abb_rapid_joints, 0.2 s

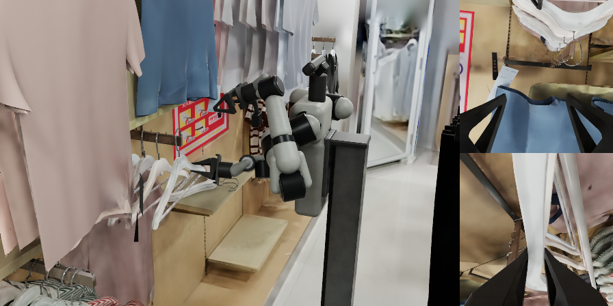R joints 1 -5 -84 -108 105 -70 -9, 360 216 278, 96 26 4, -9 45 -89, 23. L joints 27 70 125 -142 31 -60 -88, 246 222 521, 90 -2 -43, -1 100 -8, 89. Camera -392 1670 929, 37 -87 -34, -92 -39 0
T_ROB_R: MoveAbsJ [1.3,-4.9,-84.1,-108.1,105.4,-69.9,-8.9], vmax, fine, tool0;
T_ROB_R: g_MoveTo 22.5;
T_ROB_L: MoveAbsJ [27.1,69.6,125.5,-142.3,31.0,-59.7,-88.5], vmax, fine, tool0;
T_ROB_L: g_MoveTo 89.2;

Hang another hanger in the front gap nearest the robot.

T_ROB_R: MoveAbsJ [4.0,-6.3,-81.2,-106.1,105.0,-67.4,-9.4], vmax, fine, tool0;
T_ROB_R: g_MoveTo 0.0;
T_ROB_L: g_MoveTo 89.1;
